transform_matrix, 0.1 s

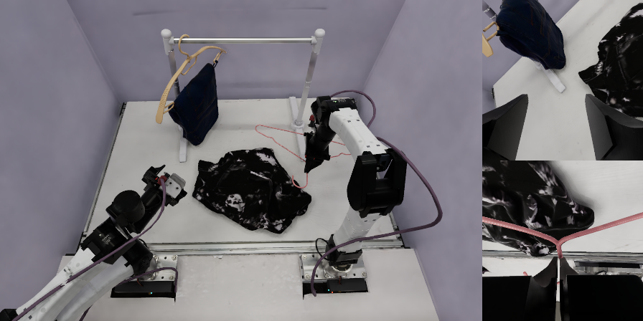R 288 -237 165, -1 17 -98, -18 -97 -17, 4. L 222 197 254, 89 -43 -13, -43 -74 -51, 68. Camera -164 -16 933, 54 0 -84, -1 -100 -1
right matrix: 0.984 -0.179 -0.011 0.288 -0.174 -0.969 0.173 -0.237 -0.041 -0.168 -0.985 0.165; gripper: 0.004
left matrix: -0.127 -0.432 0.893 0.222 -0.513 -0.742 -0.432 0.197 0.849 -0.513 -0.128 0.254; gripper: 0.068

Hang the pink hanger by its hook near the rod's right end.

right matrix: 0.978 0.203 -0.045 0.282 0.208 -0.954 0.215 -0.215 0.001 -0.220 -0.976 0.185; gripper: 0.000
left matrix: -0.409 -0.460 0.788 0.213 -0.617 -0.496 -0.610 0.172 0.672 -0.736 -0.081 0.262; gripper: 0.064
